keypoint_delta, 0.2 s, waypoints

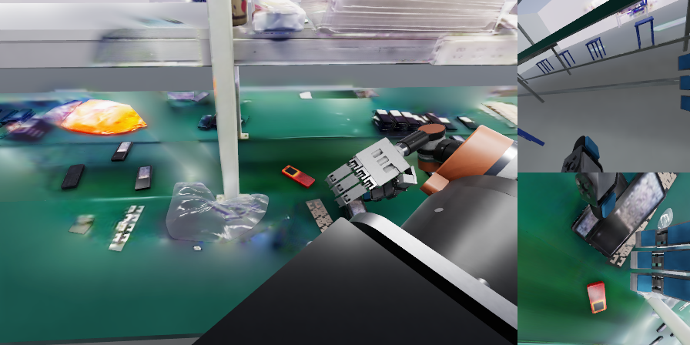R 295 562 496, -14 93 34, 99 14 2, 39, tips -99 -60 139, -106 -121 140, -73 -127 132, -47 -142 128. L -518 808 -193, -79 38 48, 54 8 84, 144, tips -104 36 147, -157 205 127, -127 221 127, -95 235 127. Base. Head -40 43. Camera 662, 0 68 73, 100 0 0

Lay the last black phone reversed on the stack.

R511507504504501499495500499t500500500i499499500r500499500 L500501501502500503497500495t500500500m500500500r500500500 B500500500
